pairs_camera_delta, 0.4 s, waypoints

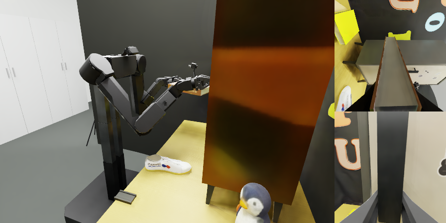R 238 -160 941, 94 -11 -33, -28 32 -91, 30. L 123 -204 1376, 75 23 -62, 1 -94 -33, 39. Base. Camera 653, 0 -94 -34

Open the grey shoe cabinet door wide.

R: position x=-11 y=-1 z=+2 rotation rx=+0.8 ry=-1.4 rz=+0.1 grip=-30 | L: rotation rx=+0.0 ry=+0.0 rz=-0.1 grip=-39
